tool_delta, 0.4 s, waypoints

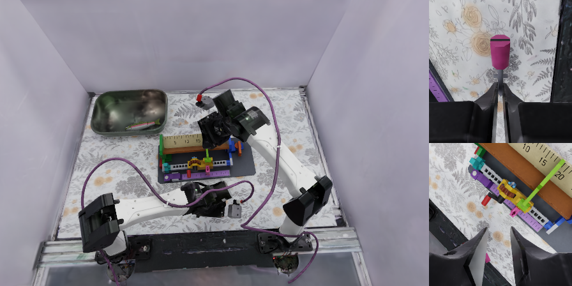R -20 706 391, -60 76 26, 67 30 68, 31. L -23 895 208, 27 96 9, -10 13 -99, 5. Camera 966, 1 88 48, 100 -1 0

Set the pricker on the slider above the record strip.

R500500500500500500501 L492391455538541481495
